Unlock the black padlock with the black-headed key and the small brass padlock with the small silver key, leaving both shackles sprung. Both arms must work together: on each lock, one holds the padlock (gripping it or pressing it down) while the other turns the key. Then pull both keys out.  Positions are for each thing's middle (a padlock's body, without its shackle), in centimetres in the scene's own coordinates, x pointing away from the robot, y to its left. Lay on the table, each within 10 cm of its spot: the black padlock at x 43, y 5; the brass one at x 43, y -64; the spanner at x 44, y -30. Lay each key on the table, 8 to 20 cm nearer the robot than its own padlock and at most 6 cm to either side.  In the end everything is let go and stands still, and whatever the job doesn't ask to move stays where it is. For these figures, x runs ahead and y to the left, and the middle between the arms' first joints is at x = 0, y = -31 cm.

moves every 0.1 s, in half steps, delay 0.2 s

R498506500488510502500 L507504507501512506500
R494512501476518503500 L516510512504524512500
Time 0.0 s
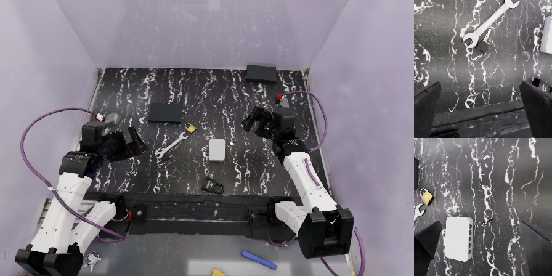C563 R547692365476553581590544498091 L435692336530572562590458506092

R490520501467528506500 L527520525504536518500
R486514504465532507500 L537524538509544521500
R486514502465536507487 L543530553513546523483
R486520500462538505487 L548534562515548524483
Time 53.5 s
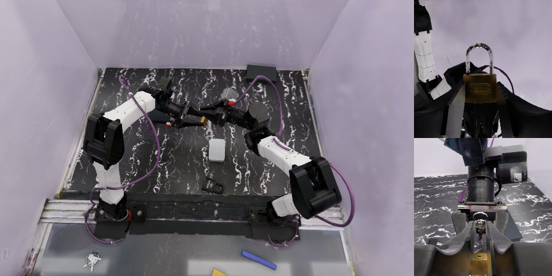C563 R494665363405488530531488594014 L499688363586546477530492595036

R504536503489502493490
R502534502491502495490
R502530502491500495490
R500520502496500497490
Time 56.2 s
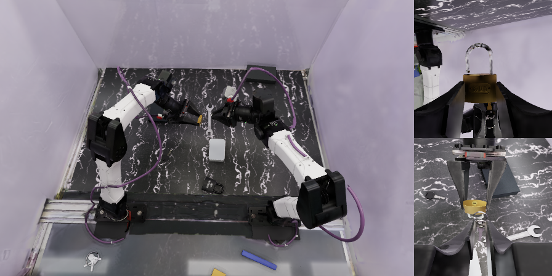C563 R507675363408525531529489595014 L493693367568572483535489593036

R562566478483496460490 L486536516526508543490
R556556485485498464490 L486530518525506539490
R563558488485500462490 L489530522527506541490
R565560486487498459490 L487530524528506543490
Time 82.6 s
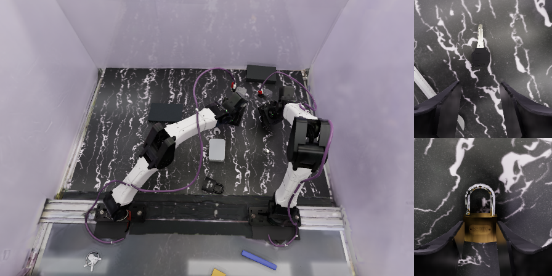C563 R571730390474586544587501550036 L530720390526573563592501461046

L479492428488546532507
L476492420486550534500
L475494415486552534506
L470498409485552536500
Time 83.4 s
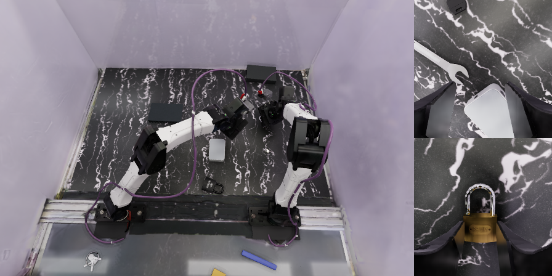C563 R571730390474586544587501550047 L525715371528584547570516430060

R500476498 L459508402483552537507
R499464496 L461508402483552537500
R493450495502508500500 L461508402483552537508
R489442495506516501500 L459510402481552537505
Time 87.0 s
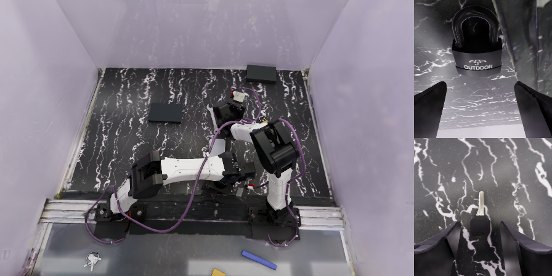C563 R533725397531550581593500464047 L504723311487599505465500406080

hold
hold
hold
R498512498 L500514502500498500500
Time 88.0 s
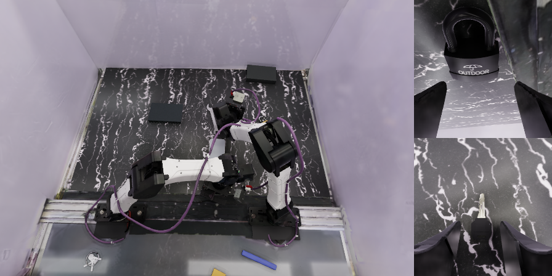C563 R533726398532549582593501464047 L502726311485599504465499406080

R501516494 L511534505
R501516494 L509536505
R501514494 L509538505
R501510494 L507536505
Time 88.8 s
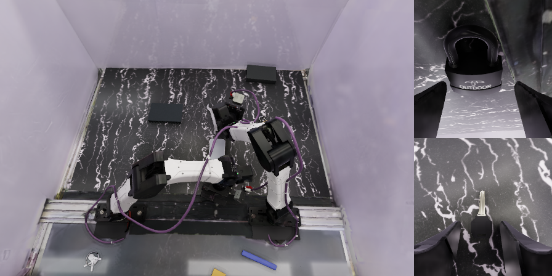C563 R532727397532549581593500464047 L503729311487599505466500406080

L502524504
L502522504
L502514504
L502504504
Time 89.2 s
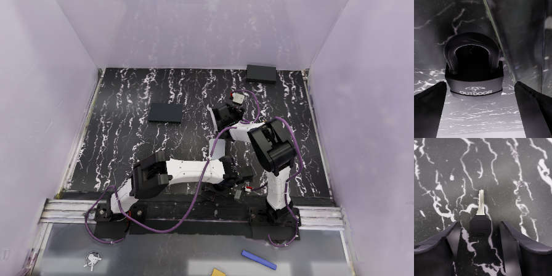C563 R533728397532549581593500464047 L503731311486599505466500406080

hold
L500496502
L500496502
hold
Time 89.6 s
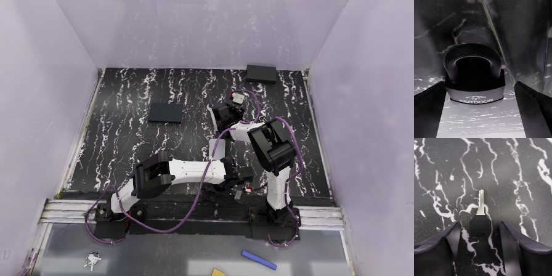C563 R533728397532549581593500464047 L503733311486599505466500406080

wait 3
R500506500
R500510500
R500516500
R500518500
R498512502
R498504502
hold
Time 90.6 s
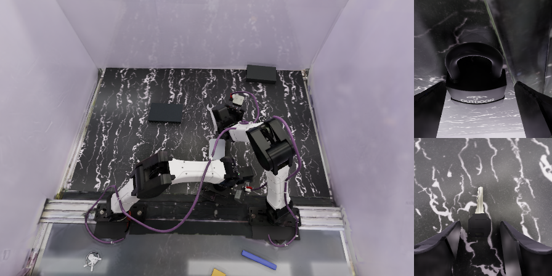C563 R533730397532549581593500464047 L503733311486599505466500406080

R500504498
R500504498
R500504498500500500460 L502498502500498498460
R500504498500500500460 L502498502500498498460
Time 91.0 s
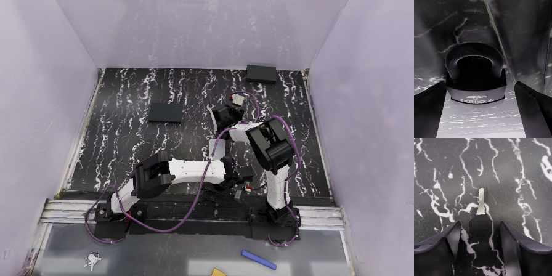C563 R533730397532549581593500464047 L503733311486599505466500406080

R500504498498500500465 L502498500500498498460
R500504498498500500476 L502498500500498500460
R500504498498500498476 L500498500500500500460
R500504498498500498476 L500498500500500500460
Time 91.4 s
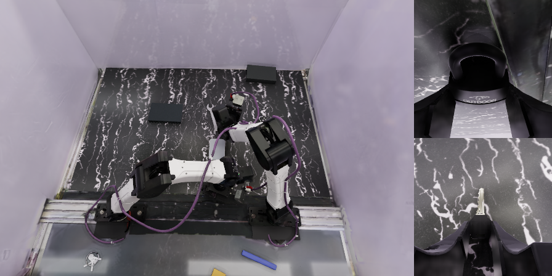C563 R533730397532549581593501464025 L503733311486599505467500406054

R500504498
hold
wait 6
L502492500
L502486500
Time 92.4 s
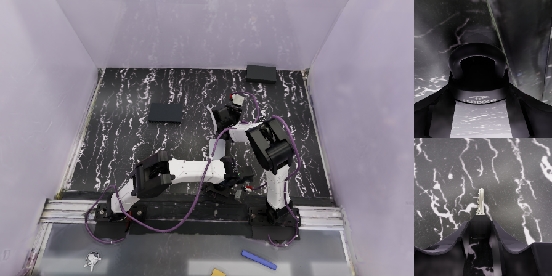C563 R533730397532548581593500463025 L503733311486599505467500406054

L500470500
L494458501
L467446512
L443438524
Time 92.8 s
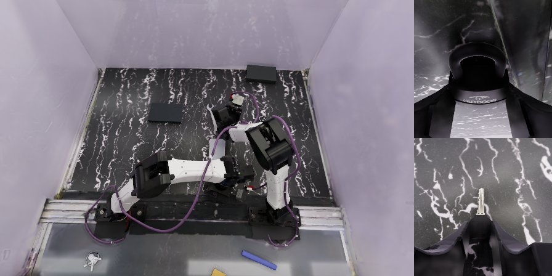C563 R533730397532548581593500463025 L505731311488599504467500406054

L445446523
L430448521504492501490
L423458516504484501490
L417472511506472501490
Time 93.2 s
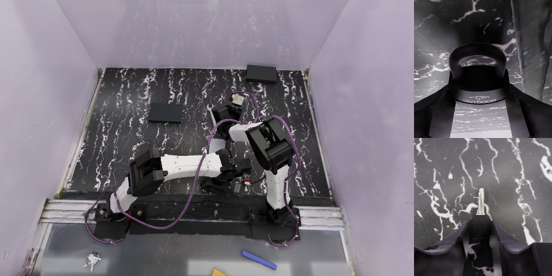C563 R533730397532549581593500463025 L501725315489599504470500405054

L423474514508458499490
L434478517511450494490
L438480516513448494490
L436484516513446494490
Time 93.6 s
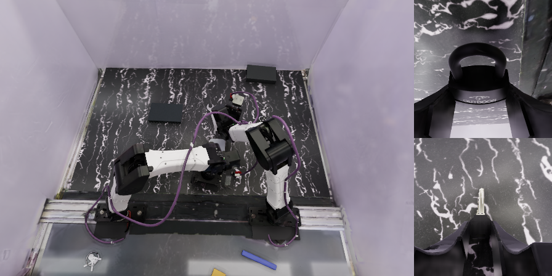C563 R533730397532549581593500463025 L491721317488599503483501401054

L436484518513446494490
L434486521513444494490
L434486523513444494490
L437488526513444494490
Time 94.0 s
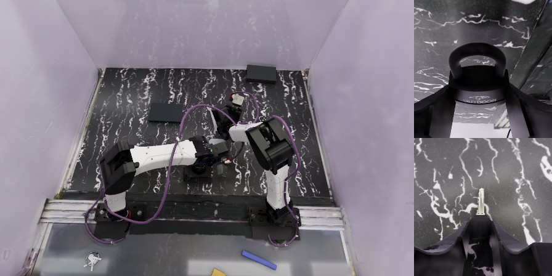C563 R533730397532549581593500463025 L482719319490599503510504401054

L439490528513444494490
L442490532516446496490
L442492532516446496490
L444494536514446496490
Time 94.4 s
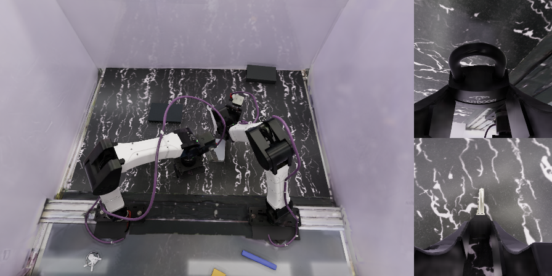C563 R533730397532549581593500463025 L474716324492600504537507407054

L445494539514446496490
L449496545514446496490
L454496546514446496490
R500494500 L458498548514448496490
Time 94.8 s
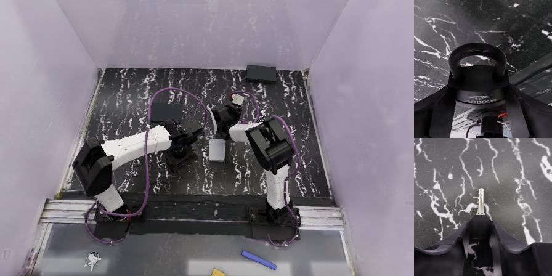C563 R533730397532549581593500463025 L467714330494600507561509422054

R500490500 L462496549514448496490
R500472500 L467496555514446496490
R500456500 L474492562516446496490
R487440490508484501490 L483490569517446494490
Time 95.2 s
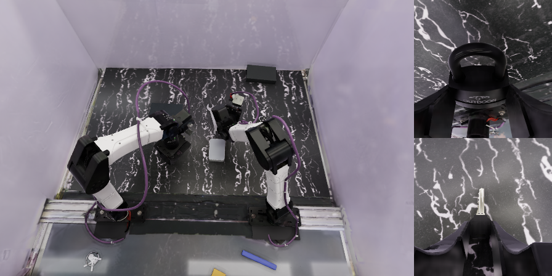C563 R533730397532549581593500463025 L461714337494600508580509441054

R471422482514470502490 L492490578517446494490
R451412468523458503490 L496496581515446494490
R429400469533452506490 L498504581512446496490
R434400492536464509490 L500506559510462499490
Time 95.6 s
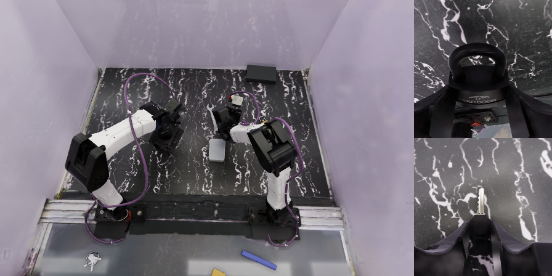C563 R532730394529552580595497468025 L457712344496599512592508462054

R428390501542466513490 L501504556510464499490
R424384504544468516490 L503502556512464498490
R431390499544472516490 L503500556510466499490
R420390492545468518490 L502504560510462501490
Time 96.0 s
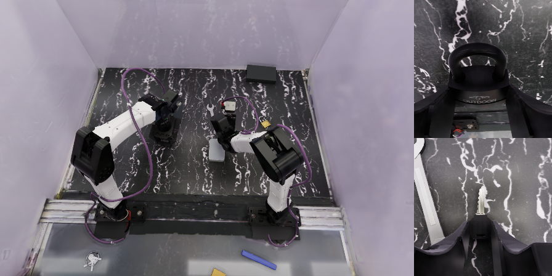C563 R523728385510551585599495491025 L457711354496599514599506486054

R414388493545468518490 L502504560510460501490
R421390494543472521490 L501504556508462501490
R414390491543468521490 L501504556508460501490
R410390490545468522490 L499504557508458501490
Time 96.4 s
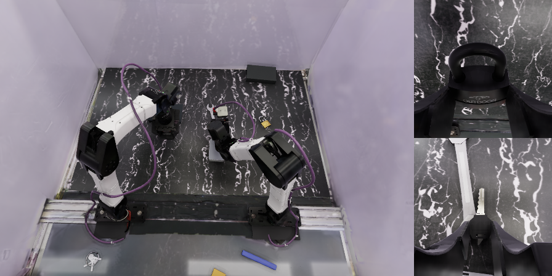C563 R513726379494547588599495509025 L459711363496599517600503503054

R420394492543472523490 L501504550508462501490
R412396493544468525490 L503504554508458501490
R408400494544464525490 L504504558508456499490
R426408502539472523490 L502504548506462501490
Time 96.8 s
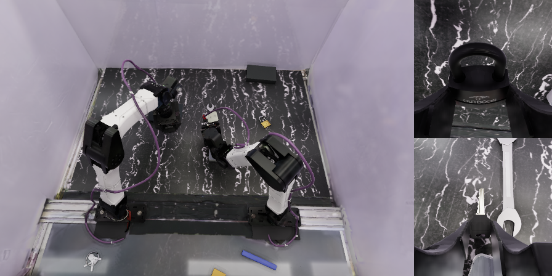C563 R502724374478540589596495526025 L460711370496598519598500521054

R424420504539466521490 L502508550508458501490
R424430506539464521490 L502508548508456501490
R439428510535470520490 L503506540506464501490
R444428515537468521490 L504506548508464501490
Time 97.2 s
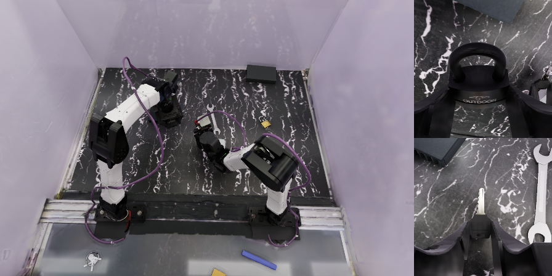C563 R492721371461533586591495542025 L462711377495598520592496539054

R449418523537470523490 L504506546506468501490
R450418531538470525490 L504506548506468503490
R463416529533480524490 L505510542504476503490
R474404534533490524490 L502512532503484506490
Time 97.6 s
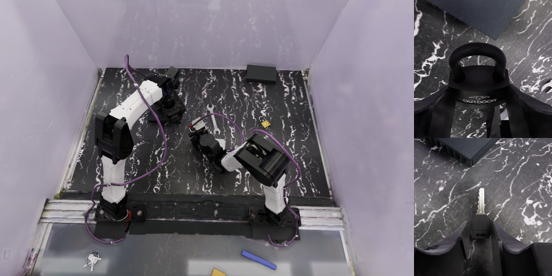C563 R484725370447530580582494557025 L465710383495597522585493553054

R481392537532498526490 L501512524503492508490
R485392538532502526490 L501510522503496508490
R487396538530504526490 L501508520503496508490
R489398538529504524490 L503508522503498508490
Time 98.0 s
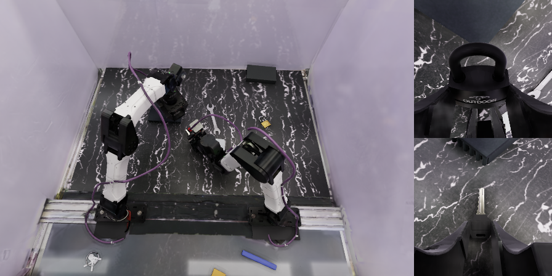C563 R482727369441529575577493564025 L467711388494597522580491559054

R491402536527504525490 L505510520503498508490
R491416527523504521490 L502510514501498508490
R492432517518502518490 L497510508501500508490
R493446509514502514490 L497508504501500508490
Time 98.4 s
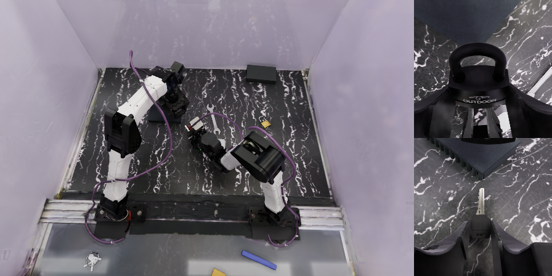C563 R481722372440522577578492563025 L468711390494597522580491560054

R495462505509500509490 L496508502503500508490
R498482502505500505490 L497506504503500508490
L497508506503500508490
R502508498 L497508506503500508490
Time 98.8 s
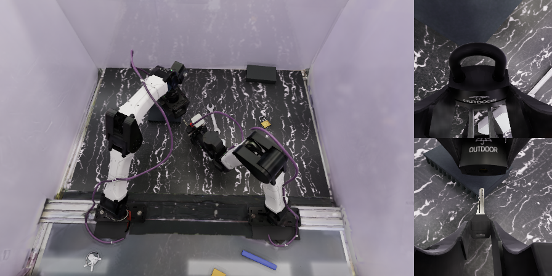C563 R480714374439512578578493562025 L468712391494597522580492560054

R502512498 L499506504
R502512498 L499504504
R502512498
R502512498 L504498501
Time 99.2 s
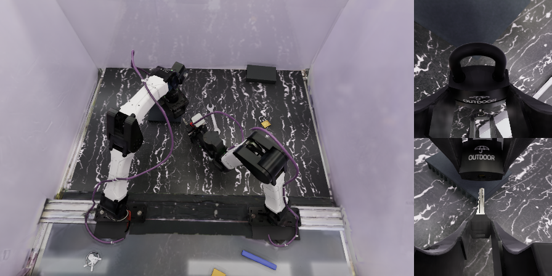C563 R480712374439510579578494562025 L466713391490597522580494560054

R502512498 L506498499
R502512498 L504500499
R502512498
R502512498
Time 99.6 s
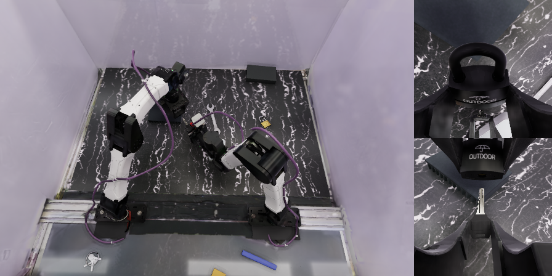C563 R480712374439510579578494562025 L467712392490597523580494560054

R502512498
R502512498
R499510504496502497490
R495510509496502497490
R495508509
R492504513
R492504515498502498490
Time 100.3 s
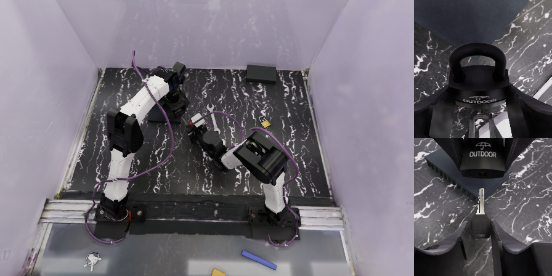C563 R480713374439512578578493562025 L467712391490597523580494560054

R490506519
R490506519
R494508517
R497510510
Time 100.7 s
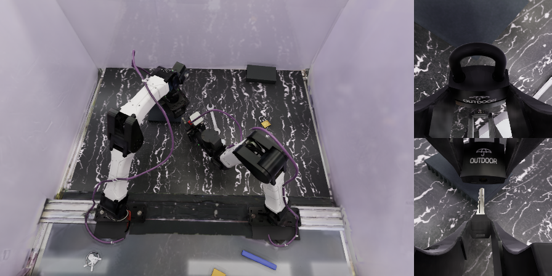C563 R478712376439512578578493562025 L467712391490597523580494560054

R499510506
R499508506
R499508506
R499508506
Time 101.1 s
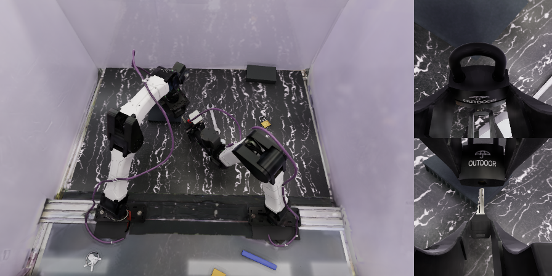C563 R478712377439512579579493562025 L467712392490597523580494560054

R499506504
R501504504
hold
hold
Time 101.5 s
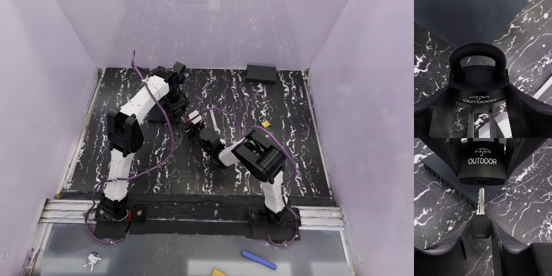C563 R478713377440513579579493561025 L467712392490597523580494560054

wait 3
R498498502
R497496504
R495494507
R495494507
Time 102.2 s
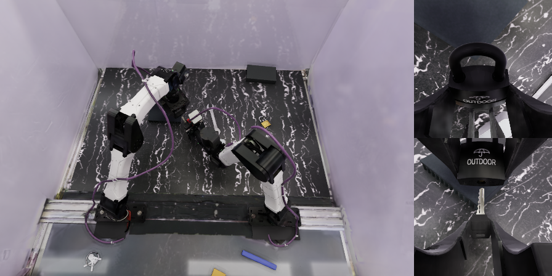C563 R478713378440513579579493561025 L467712392490597523580494560054

R497498506
R497500504
R497500506
R495500505
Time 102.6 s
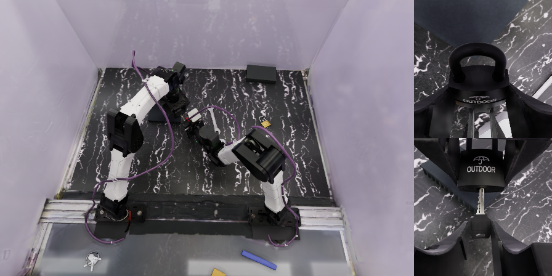C563 R477712379440512579579493561025 L467712392490597523580494560054

R497500504
hold
R497500504
R497498504
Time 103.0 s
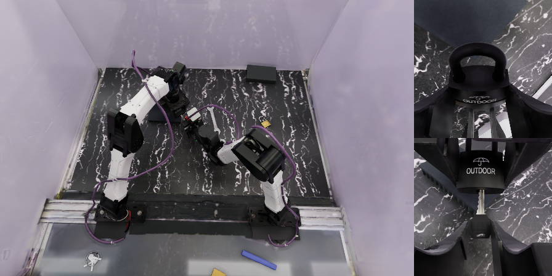C563 R477712380440513579579493561025 L467712392490597523580494560054

R495496507498498502490
R497496508
R498494512
R498492514499498504490
